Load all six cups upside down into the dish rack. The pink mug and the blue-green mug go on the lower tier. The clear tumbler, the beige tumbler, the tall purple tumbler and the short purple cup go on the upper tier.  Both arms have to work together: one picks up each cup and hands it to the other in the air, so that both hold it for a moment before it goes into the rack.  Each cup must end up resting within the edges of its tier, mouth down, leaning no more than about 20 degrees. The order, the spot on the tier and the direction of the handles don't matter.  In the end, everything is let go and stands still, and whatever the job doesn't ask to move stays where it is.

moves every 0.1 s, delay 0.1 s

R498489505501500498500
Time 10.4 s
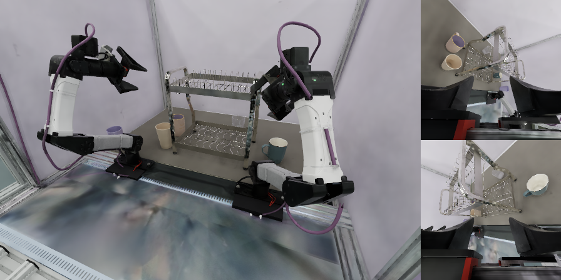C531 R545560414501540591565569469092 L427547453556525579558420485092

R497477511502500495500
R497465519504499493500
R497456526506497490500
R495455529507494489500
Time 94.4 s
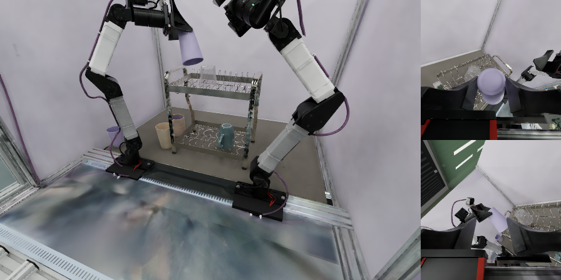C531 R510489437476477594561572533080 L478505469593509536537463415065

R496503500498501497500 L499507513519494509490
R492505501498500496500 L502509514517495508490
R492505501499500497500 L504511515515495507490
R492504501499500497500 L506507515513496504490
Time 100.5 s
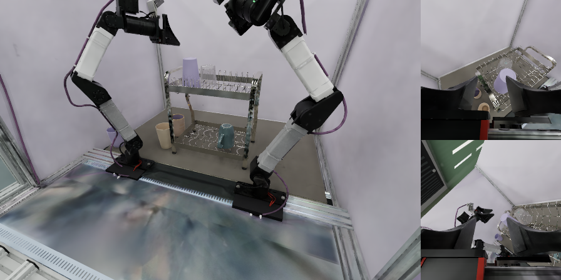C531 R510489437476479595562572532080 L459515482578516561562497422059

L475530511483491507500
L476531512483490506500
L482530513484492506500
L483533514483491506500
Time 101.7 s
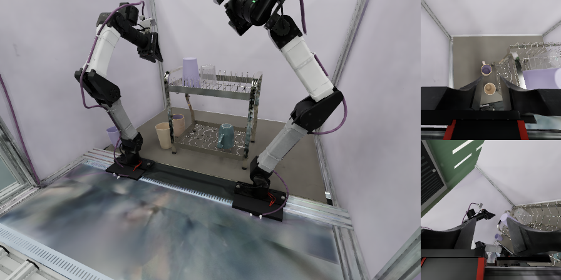C531 R510489437476479595562572532080 L437535498547548574588485454043

L489547518482488506500
L491548518482488506500
L492548517483488506500
L493551518483487506500
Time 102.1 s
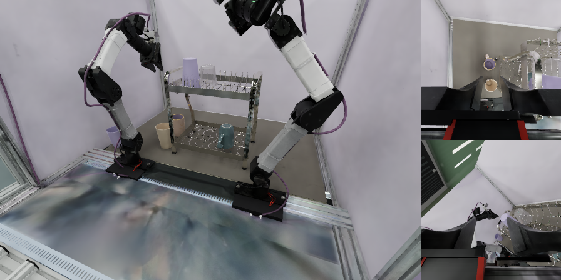C531 R510489437476479595562572532080 L434549504536563569593484466043

L494551517483486506500
L496547517485486506500
L499548517485486506500
L500549517486486506500
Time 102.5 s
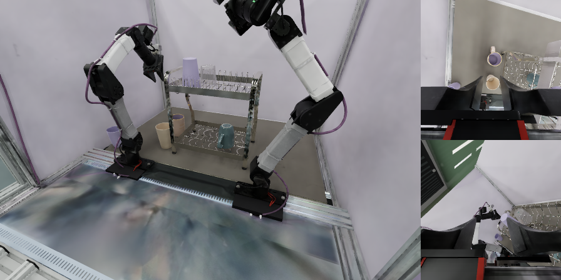C531 R510489437476479595562572532080 L432563508523575562597486481043

L502550515486487506500
L503551514486486506500
L504552513487486506500
L505553511487486507500
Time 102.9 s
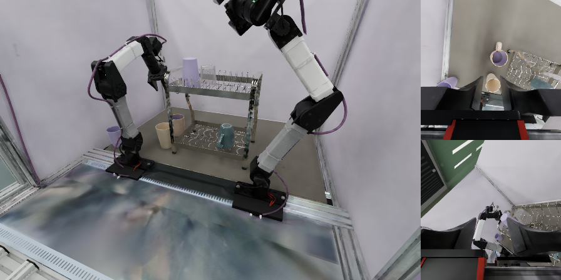C531 R510489437476479595562572532080 L432577512512584553599490494043

L503541508490490505500
L504540507490490505500
L505542506490490505500
L506548505489490506500
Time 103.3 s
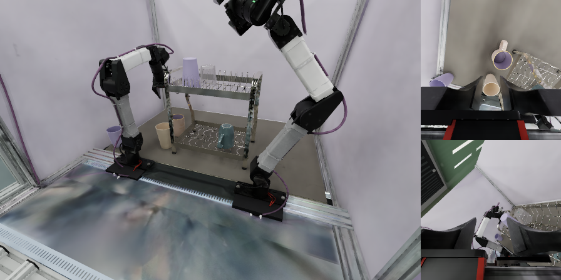C531 R510489437476479595562572532080 L434588515504589546600494504043

L506545502490491506500
L504539501492492505500
L503532499495494504500
L502529499495495504500
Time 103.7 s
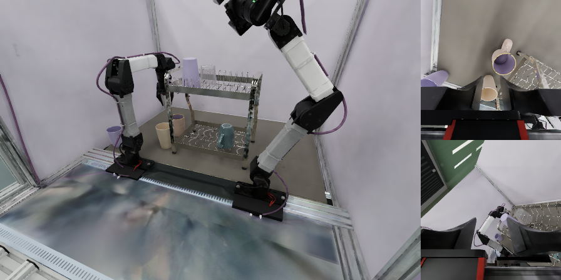C531 R510489437476479595562572532080 L436599517497592539599498512043

L501528497495496504500
L501525497495497504500
L500523496495497504500
L500521496495498504500
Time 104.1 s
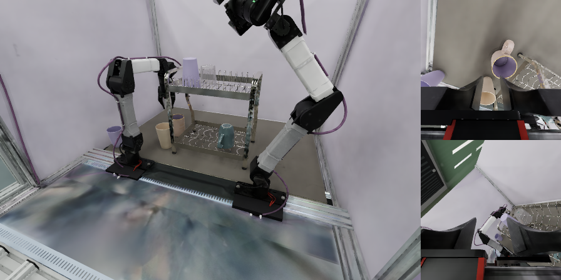C531 R510489437476479595562572532080 L437604517496592538599499515043

L500521496495498504500
L499522494495498505500
L499521494495498505500
L498518493495499504500
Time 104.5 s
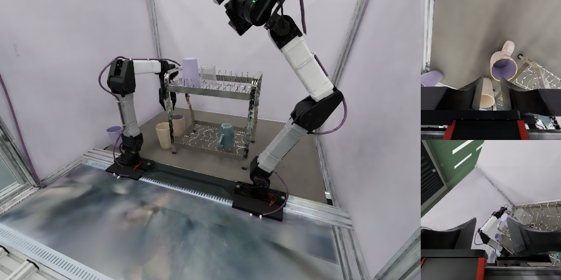C531 R510489437476479595562572532080 L438607518495593537599499516043

L497515494495499504500
L496513493495499504500
L496512493495499504500
L496512493495499504500
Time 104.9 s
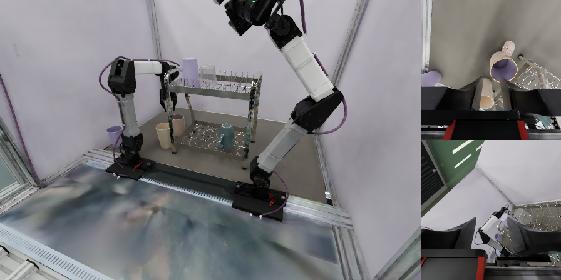C531 R510489437476479595562572532080 L438608518494593537599499517043

L496512493495499504500
L496511493495499504500
L497508493496500503500
L498503494498500502500
L498501495
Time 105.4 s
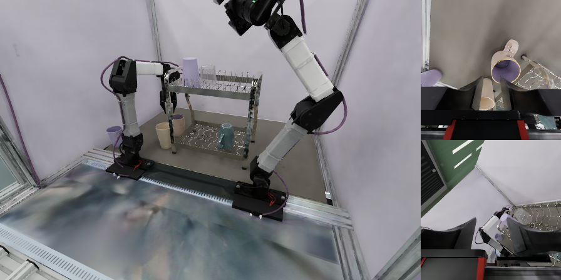C531 R510489437476479595562572532080 L438611517492594534598503517043

L498499497
L499498499
L499498500
L500498500
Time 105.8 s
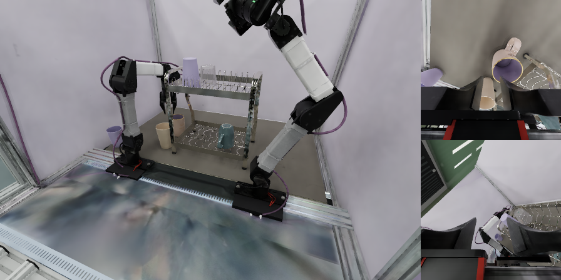C531 R510489437476479595562572532080 L437612516490594533598504517043

L500498500
L500497500
L500498500
L500498500
L500498500
L500498500
L500498500
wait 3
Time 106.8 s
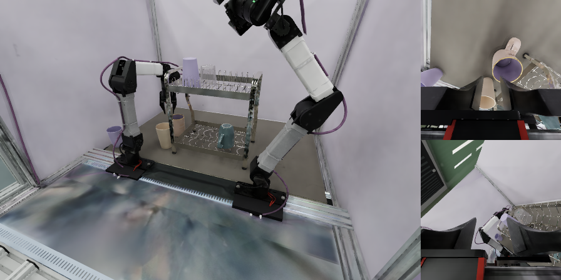C531 R510489437476479595562572532080 L437611516491594533598504517043

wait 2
L499510501
L498521501
L499532502
L501535505
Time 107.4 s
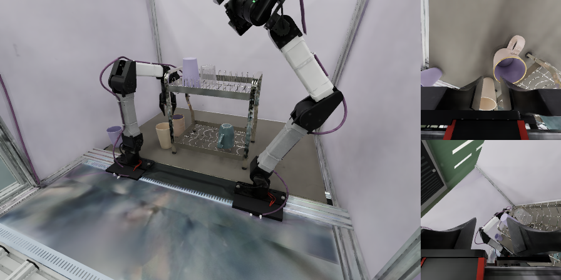C531 R510489437476479595562572532080 L436616515490594531598505517043

L504529509503501498500
L505524512504501497500
R500503499498498503500 L505513513505500497500
R499507498496496505500 L504508511504500498500
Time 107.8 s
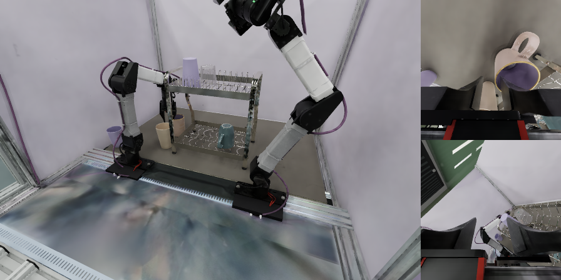C531 R510489437476479595562572531080 L436625514489595531598505517043

R498511497493493509500 L503503509502500498500
R498513496491490512500 L502502507
R498513496489488515500 L502502506501501499460
R498511496488486518500 L502502506501501499460
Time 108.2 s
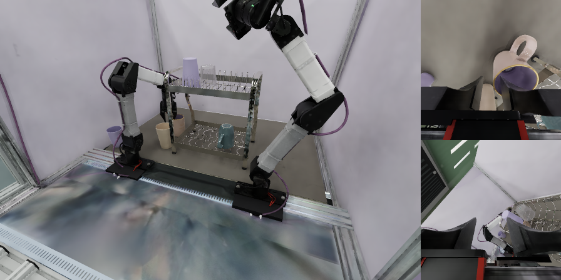C531 R508493437474483595556578529080 L437626515491594533598504517036

R497508495487484520500 L501502505500500499471
R495507495486483521500 L500503502
R493504494486482521500 L500503502
R492501494485482522500 L500503502
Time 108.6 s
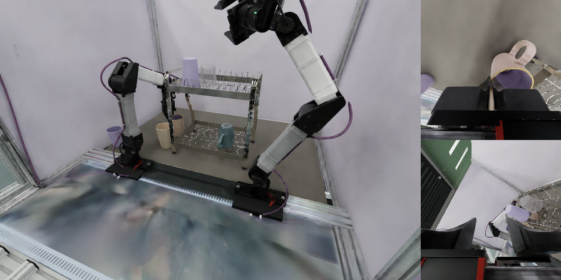C531 R509496439468489594540589524080 L437625516491594534598503517004

R491498494485482522500 L500490502
R491497494485482522500 L500477502
R492496493487483519500 L496463503502502501496
R494494491489484517500 L493449506505504500496
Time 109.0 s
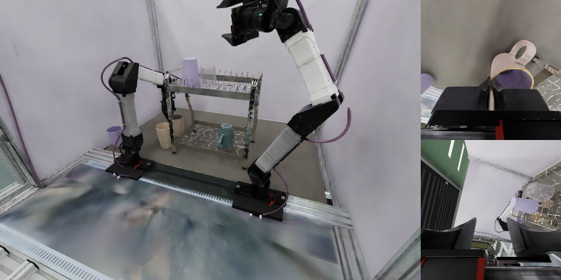C531 R509498441460496591520597513080 L436625515490594532598504517004

R496490489491486515500 L492444508509506500496
R498488488494488513500 L489438508512508500496
R498488488496490512500 L489434507515510500496
R500488489497491510500 L488431507517512500496
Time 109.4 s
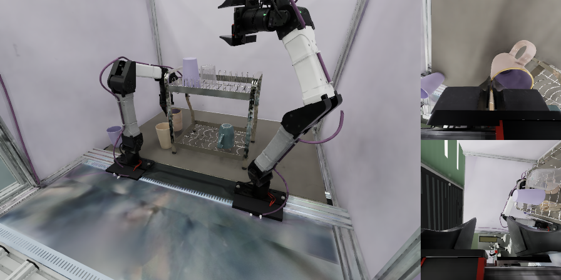C531 R508498441452501588508600504080 L434614517491593535599505513004

R500488490499493508500 L491444507515510500496
R501487491500495506500 L493444507515510501496
R500487491502496505500 L495443507516511501496
R501486492503498505500 L496439508518512501496
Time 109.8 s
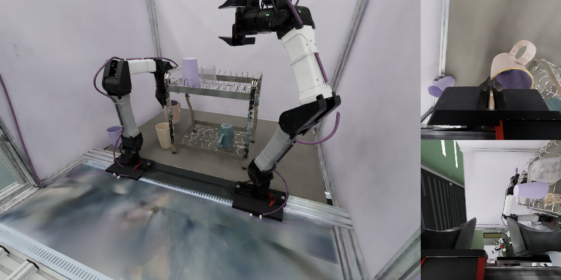C531 R507499441447503585503600499080 L431602519494590544600505504004

R503487493503499504500 L497431508521513500496
R503487494504500503500 L497427508523514500496
R504487494504500503500 L498431507522513500496
R504489495504500502500 L499432507522513500496
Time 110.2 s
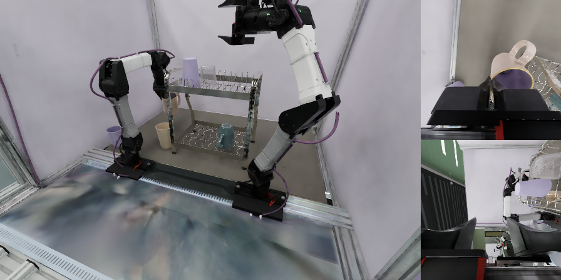C531 R507498440446502584501600498080 L430590520499583555599507492004

R502492496503500502500 L501431506522514499496
R502494498 L502434506521513499496
R501495500 L503430505523514498496
R500497501 L504428504524515498496
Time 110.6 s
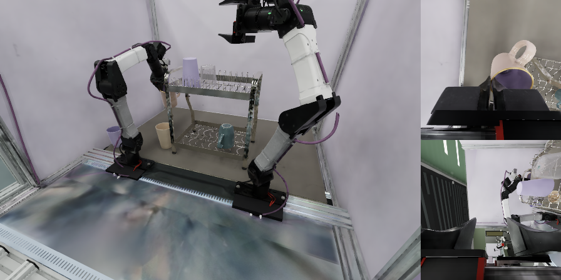C531 R507497439445500584500600500080 L430577522504576565598511481004

R500498501 L504431503523514497496
L505427502525514497496
L506425502526515497496
L507429502525514497496
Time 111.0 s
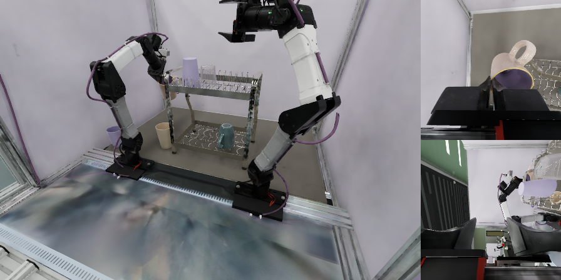C531 R508496439445498584499600501080 L430566522511568572594516471004

L507424501527515497496
L508421501528516497496
L508424501527514496496
L510420500529515495496
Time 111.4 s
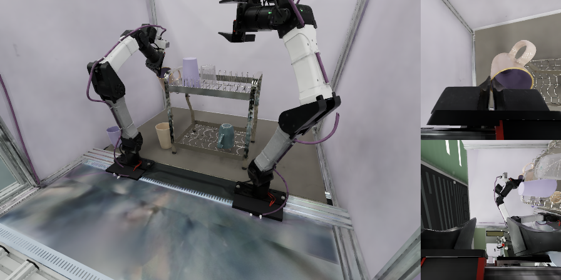C531 R508496439445498584499600501080 L431555523520559578590521461004

L511418498530516496496
L512424498528515496496
L513418497530516495496
L515416496531517495496
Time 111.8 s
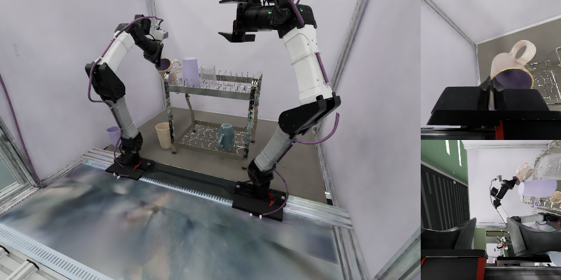C531 R508496439445498584499600501080 L432543522529549582584527454004

L513428497527514495496
L513436499525511495496
L516436498525513496496
L518428495528515497496
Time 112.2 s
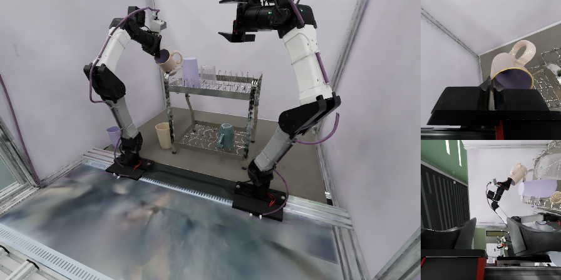C531 R508496439445498584499600501080 L434533521538539584579533449004

L518427494528515496496
L520423488530516495496
L524423483531518496496
L522430485528516496496
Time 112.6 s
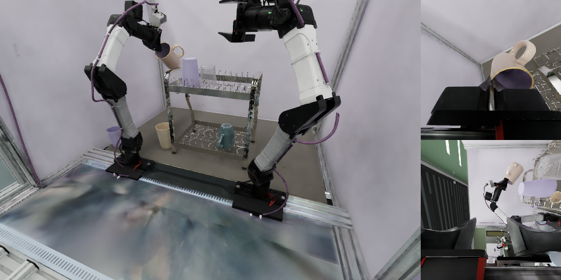C531 R508496439445498584499600501080 L437524520547530583573540445004

L526427480530517496496
L530427476531519496496
L526435478527516495496
L519440481525513494496
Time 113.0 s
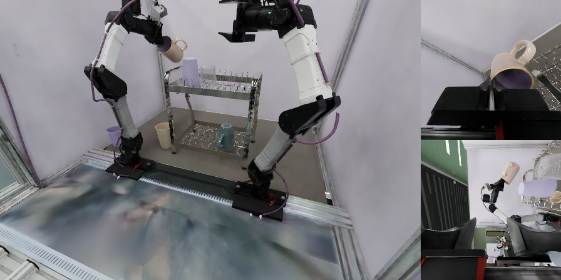C531 R508496439445498584499600501080 L443515517557520580565548441004

L520438478526514494496
L526435471528517495496
L524437472526515495496
L518439474525513494496
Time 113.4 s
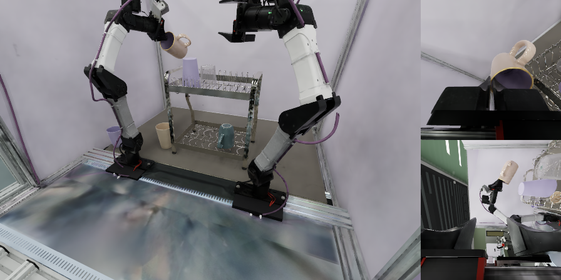C531 R508496439445498584499600501080 L449510513566514574557554439004

L518440472526513493496
L523440467527516494496
L523441466526516494496
L524439461528517494496
